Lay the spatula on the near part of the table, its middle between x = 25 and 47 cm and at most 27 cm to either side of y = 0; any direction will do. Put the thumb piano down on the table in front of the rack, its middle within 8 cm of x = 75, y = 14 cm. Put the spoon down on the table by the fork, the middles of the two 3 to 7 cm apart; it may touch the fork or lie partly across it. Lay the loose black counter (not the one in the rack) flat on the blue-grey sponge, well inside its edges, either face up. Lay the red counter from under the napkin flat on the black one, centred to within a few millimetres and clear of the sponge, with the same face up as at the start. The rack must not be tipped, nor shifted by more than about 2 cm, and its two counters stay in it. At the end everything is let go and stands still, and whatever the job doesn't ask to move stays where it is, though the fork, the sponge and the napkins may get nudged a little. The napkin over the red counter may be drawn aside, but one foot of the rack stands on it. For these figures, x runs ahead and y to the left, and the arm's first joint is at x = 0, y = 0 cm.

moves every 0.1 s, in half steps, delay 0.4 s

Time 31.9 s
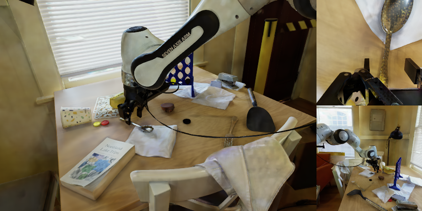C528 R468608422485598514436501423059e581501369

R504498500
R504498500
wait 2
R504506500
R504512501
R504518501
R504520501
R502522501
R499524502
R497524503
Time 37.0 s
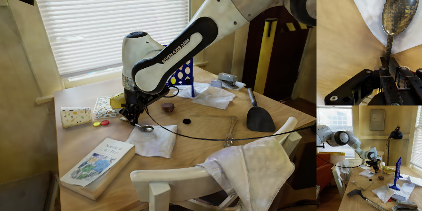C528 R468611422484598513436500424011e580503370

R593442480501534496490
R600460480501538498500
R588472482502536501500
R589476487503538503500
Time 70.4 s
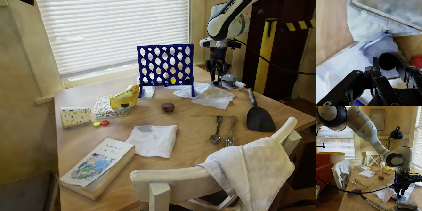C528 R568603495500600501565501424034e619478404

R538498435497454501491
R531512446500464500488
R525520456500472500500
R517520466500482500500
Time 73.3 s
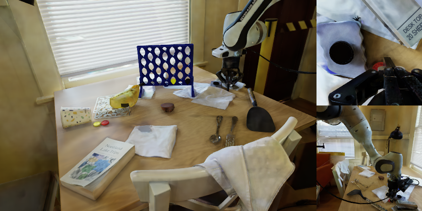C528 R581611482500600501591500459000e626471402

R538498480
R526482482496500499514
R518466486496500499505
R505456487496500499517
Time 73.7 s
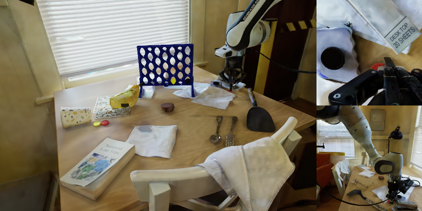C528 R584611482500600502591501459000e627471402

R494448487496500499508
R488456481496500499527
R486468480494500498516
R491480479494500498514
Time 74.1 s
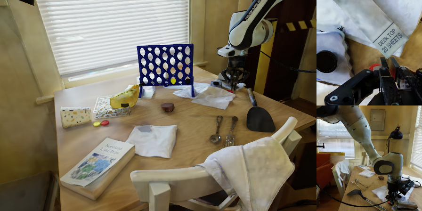C528 R587611483500600502591501459009e628470402

R493488480495502496515
R494490481495502496509
R494490483495502496511
R496492483495504496500
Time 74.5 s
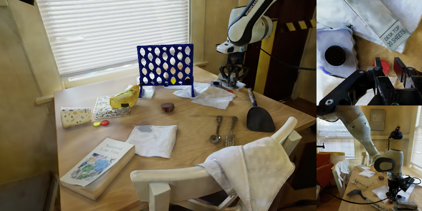C528 R585607483499600502592502460030e629468401

R498492484495504496500
R501492487495504496500
R501492487495504496500
R502492488495504496500
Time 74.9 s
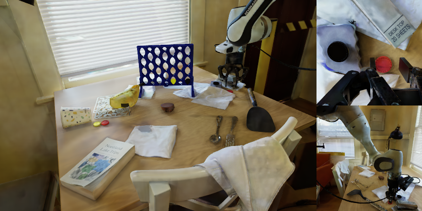C528 R583607482499600502592502461045e628468400

R502492488495504496500
R502490490497504497500
R500490494
R501490498
R502492501
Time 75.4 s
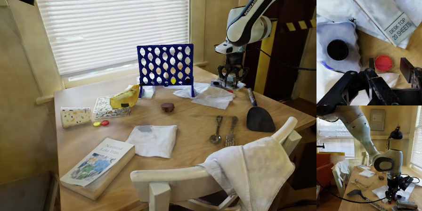C528 R583607481499600501592501461046e628468400

R503494503
R503498503
hold
hold
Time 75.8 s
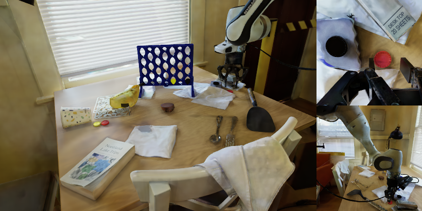C528 R583606480500600500591500460046e628467400

hold
hold
R495510496
R492518493
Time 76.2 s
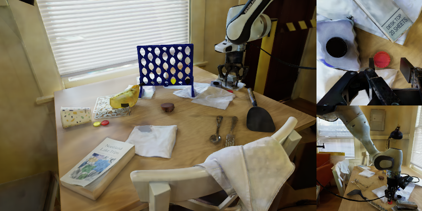C528 R583606480500600500591500459046e628467399

R492520493
R494526493
R497530497
R500532500
R499528502
R498530506
R495530507
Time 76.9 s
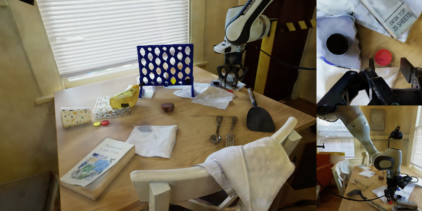C528 R582607479501600500592499460046e627467399

R495528509
R494524511
R493520512
R492516514
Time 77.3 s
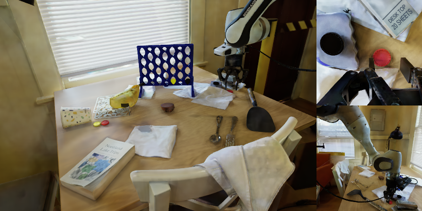C528 R583609478502600499591498460046e627468400

R492514514
R494514511
R495510507
R498506506
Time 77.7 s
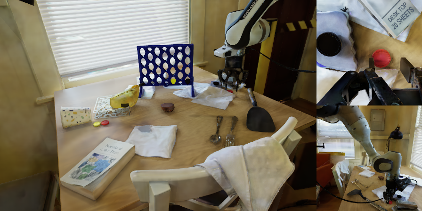C528 R583610478502600498591498460046e627469401

R499502504
hold
hold
hold
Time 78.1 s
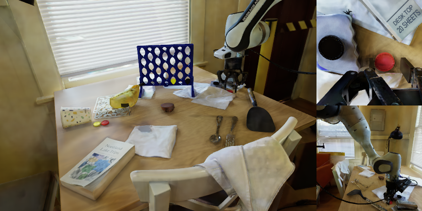C528 R582612479501600500591500460046e626470401

hold
R501498498498500499460
R501498498498500499460
R501498498498500499460
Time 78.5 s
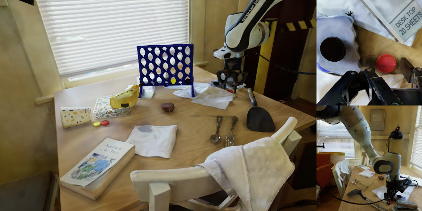C528 R582612479500600501591500460046e626471402

R501500498498500499467
R501500496498500499470
R501500496498500499470
R501500496498500499470
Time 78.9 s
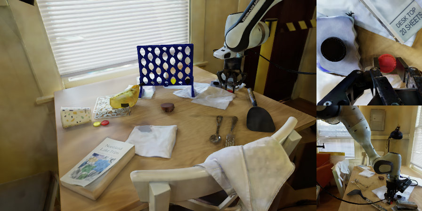C528 R582612479500600501591500460032e626471402

hold
hold
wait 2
R501486498
R500472500
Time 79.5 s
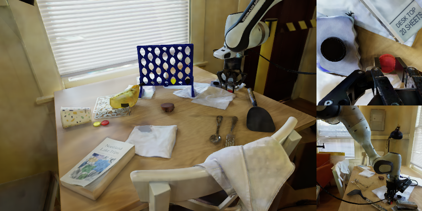C528 R582612479500600501591500460030e626471402

R497442503
R496414505
R476416523
R460430538
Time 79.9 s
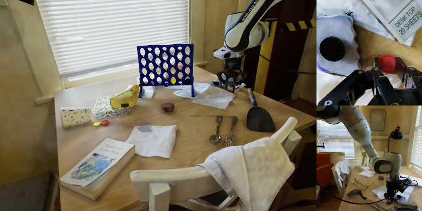C528 R582612479501600500591499460030e626470401

R455456541
R452480542
R454498542
R455508541
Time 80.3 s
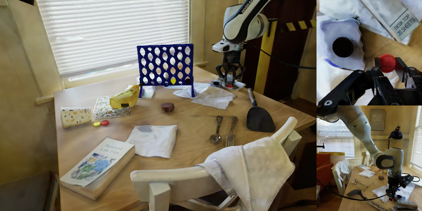C528 R580604482501600500591499459030e627468400

R461512534
R465516530
R469518525
R473516522
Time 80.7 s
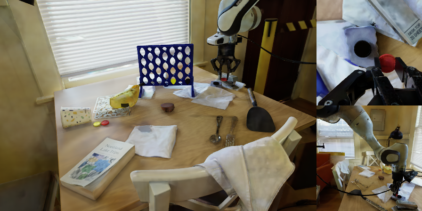C528 R575598488501600500591499459030e626470401

R474516518
R477512515
R481514510
R485516505
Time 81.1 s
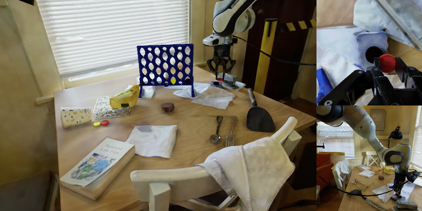C528 R572600491501600500591499459030e624474403

R488516504
R489512502
R489508502
R489504502
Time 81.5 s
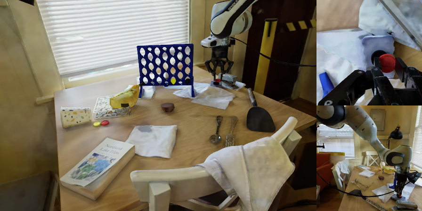C528 R570602493501600500591499459030e623477405

R489502502
R489502502
R489502502
R489502502
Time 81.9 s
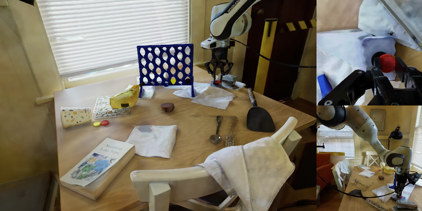C528 R570604493501600499591499459030e622478406

R490502503
R495502502
R499502504
hold
hold
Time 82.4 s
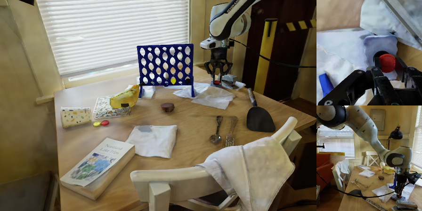C528 R569604493501600499591499460030e622478406

hold
R498502506
R497504507
R498504506
R498504506
R500502504
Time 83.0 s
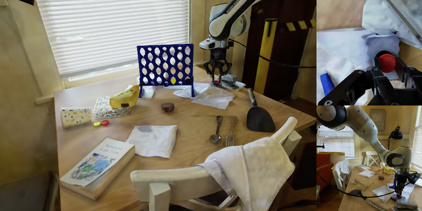C528 R568604493501600500591499460030e622478406

R501502503
hold
R502500501500500500514
R502500501500500500512
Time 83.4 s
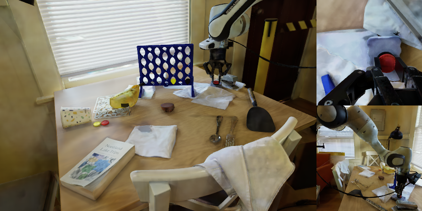C528 R568604494501600500591499460030e622479406

R502500501500500500512
R502500501500500500506
hold
hold
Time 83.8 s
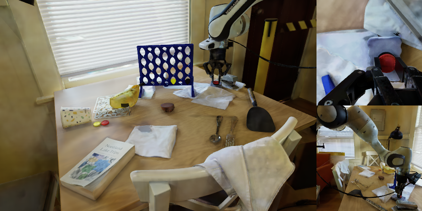C528 R568604494501600500591499460033e622479406

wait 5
R500484500500500500505
R500468500500500500505
R500438500500500500519
R502412494498500499515
R506402489496500499527
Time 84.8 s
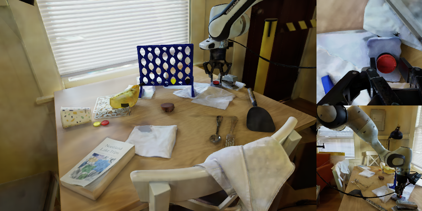C528 R568604494501600500591499459042e622479406

R509402482496500499517
R510418478494500498522
R511434476494500498515
R512454475493500497510
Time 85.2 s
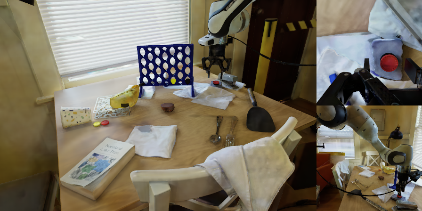C528 R567599497500600502591501459061e622477405

R510466474493500497500
R510476474494500498500
R509482476494500498500
R509484476494500498500
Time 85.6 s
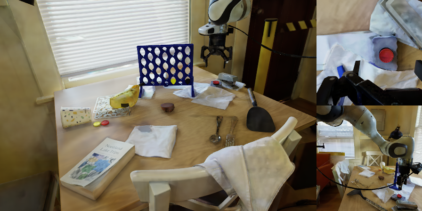C528 R567588498499600503591502459085e624473402

R509484476494500498500
R509484476494500498500
R509484476494500498500
R509486478
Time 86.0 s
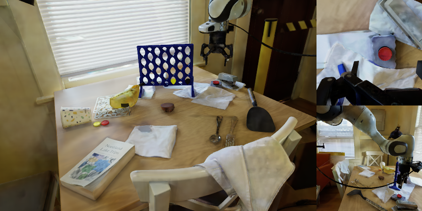C528 R567586497500600503591501459089e624472402

R505490481
R503496486
R502500490
R501504496
hold
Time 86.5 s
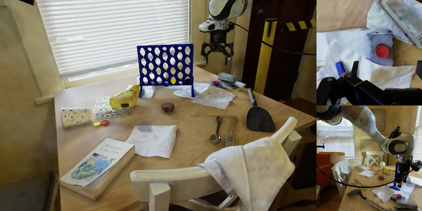C528 R568584496501600501591500459089e624471401

R499502504
R496500505
R496500505
R496500505
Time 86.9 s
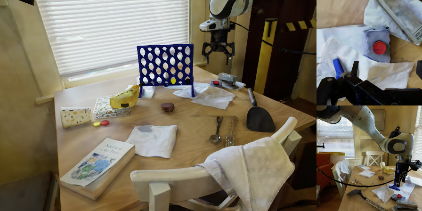C528 R568584494501600500591499460089e625470400

R496500505
R496500505
R496500505
R496500505
R496500505
R496500505
R496500505
R497500503
R497502503
R497502501
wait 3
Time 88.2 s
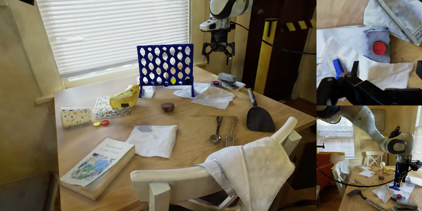C528 R569584494501600500591499459088e625470400

hold
hold
hold
hold
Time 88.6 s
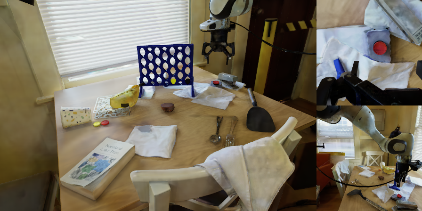C528 R568584494501600500591500459088e625470400

done
